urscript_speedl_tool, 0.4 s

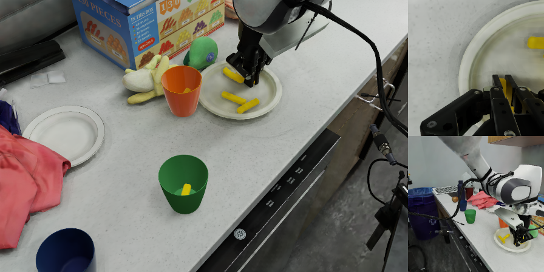R 101 598 665, 0 100 0, -79 0 -61, 11. Camera 612, 0 76 65, 100 0 0

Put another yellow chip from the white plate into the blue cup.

speedl(in_tool([0.025, 0.033, -0.157, 0.00, 0.00, 0.00]), a=5)
rq_move(255)
